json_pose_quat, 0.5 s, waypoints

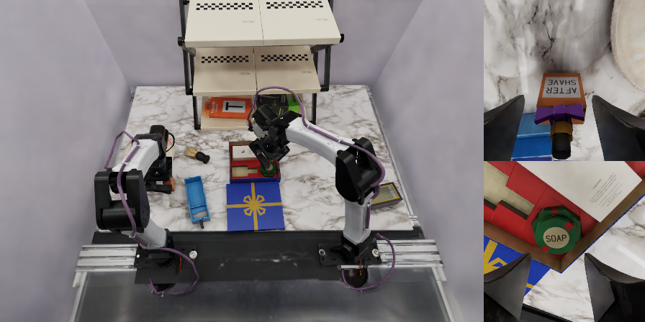R 316 -59 76, 18 16 -97, 61 -79 -1, 59. L 254 323 47, -3 25 -97, 99 12 0, 75. Camera -179 54 929, 51 -1 -86, -1 -100 0
{"right": {"position": [0.316, -0.059, 0.076], "rotation": [0.046, -0.940, -0.320, -0.110], "gripper": 0.059}, "left": {"position": [0.254, 0.323, 0.047], "rotation": [0.095, -0.659, -0.741, -0.085], "gripper": 0.075}}

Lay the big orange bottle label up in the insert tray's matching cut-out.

{"right": {"position": [0.316, -0.058, 0.077], "rotation": [0.044, -0.941, -0.316, -0.113]}, "left": {"position": [0.255, 0.323, 0.046], "rotation": [0.089, -0.665, -0.736, -0.093], "gripper": 0.076}}
